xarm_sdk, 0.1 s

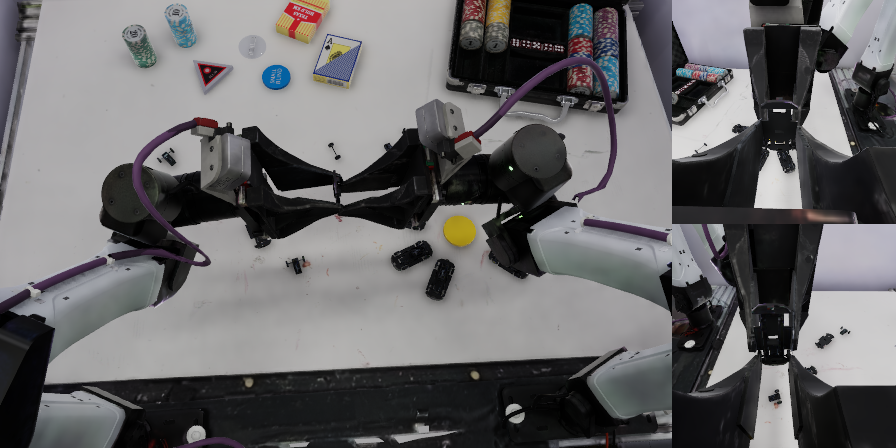R 244 -3 220, -2 99 11, 100 2 0, 27. L 243 18 240, 2 -99 17, -100 -2 0, 28. Camera -24 28 803, 37 -2 -93, -7 -100 0
right.set_servo_cartesian([243.7, -3.5, 220.1, -0.6, -83.4, -88.3])
right.set_gripper_position(285)
left.set_servo_cartesian([243.3, 18.2, 239.7, -0.7, -80.3, 92.0])
left.set_gripper_position(295)

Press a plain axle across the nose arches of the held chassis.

right.set_servo_cartesian([242.8, 0.3, 220.3, 1.5, -83.2, -90.3])
right.set_gripper_position(0)
left.set_servo_cartesian([242.0, 17.1, 239.9, -1.6, -80.3, 92.7])
left.set_gripper_position(0)
